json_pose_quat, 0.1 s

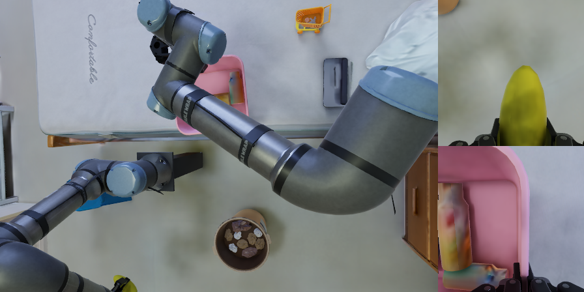R 384 54 700, -9 -7 -99, 99 8 -9, 7. L -496 497 527, 0 0 -100, -87 49 1, 47. Camera 151 -197 1535, -4 25 -97, -2 -97 -25
{"right": {"position": [0.384, 0.054, 0.700], "rotation": [0.007, -0.676, -0.735, 0.056], "gripper": 0.007}, "left": {"position": [-0.496, 0.497, 0.527], "rotation": [0.001, 0.504, -0.864, -0.003], "gripper": 0.047}}

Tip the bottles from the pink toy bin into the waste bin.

{"right": {"position": [0.267, 0.086, 0.721], "rotation": [-0.002, -0.663, -0.746, 0.056], "gripper": 0.000}, "left": {"gripper": 0.006}}
